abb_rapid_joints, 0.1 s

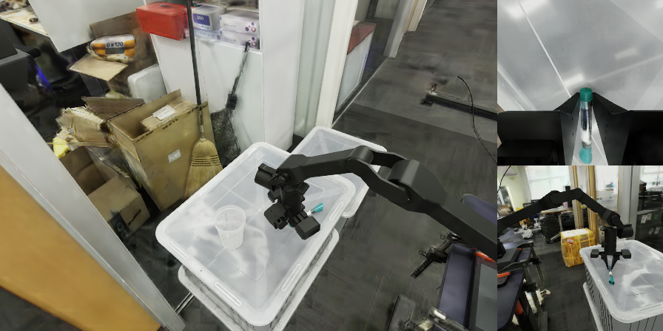R joints -3 163 124 -55 5 -67, 483 -40 16, -7 -8 -99, 90 -43 -3, 13. Camera 306 399 729, 44 -56 -70, -82 -57 -5
MoveAbsJ [-2.8,162.8,124.2,-55.4,5.0,-67.0], vmax, fine, tool0;
g_MoveTo 12.7;

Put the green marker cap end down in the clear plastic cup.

MoveAbsJ [-2.8,162.5,124.0,-55.4,4.9,-66.9], vmax, fine, tool0;
g_MoveTo 5.7;
